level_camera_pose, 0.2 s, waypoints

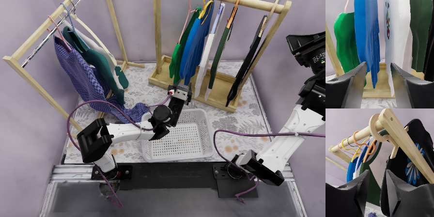R 406 379 477, -1 -8 100, 76 65 6, 29. L 84 603 489, 36 -34 87, 93 4 -37, 42. Camera 943, -2 86 52, 100 2 0
R602595369499492600576565506029 L521651372536466587593504463042

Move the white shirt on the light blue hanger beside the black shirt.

R602595369500493600576564505030 L530651371533466588594503466043
